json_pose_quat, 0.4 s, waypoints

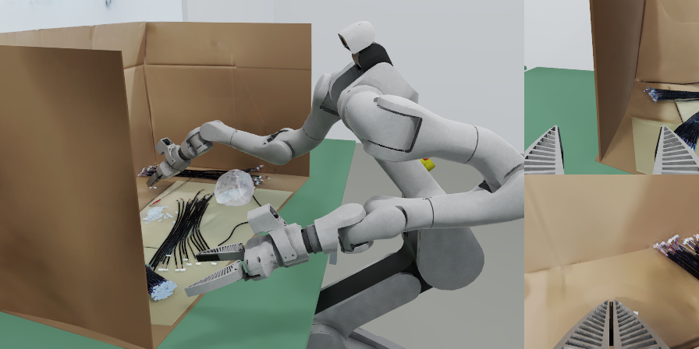R 683 -635 26, 67 -37 -64, -49 -87 -1, 1. L 352 258 176, 94 -1 -34, -1 -100 1, 119. Base. Camera 187 1138 718, 3 -94 -34, -100 -3 0
{"right": {"position": [0.683, -0.635, 0.026], "rotation": [0.104, 0.875, -0.233, 0.410], "gripper": 0.001}, "left": {"position": [0.352, 0.258, 0.176], "rotation": [0.005, 0.818, -0.001, 0.576], "gripper": 0.119}, "base": [0.000, 0.000, 0.000]}

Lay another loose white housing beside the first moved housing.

{"right": {"position": [0.684, -0.638, 0.019], "rotation": [0.109, 0.876, -0.231, 0.410], "gripper": 0.000}, "base": [0.000, 0.000, -0.001]}
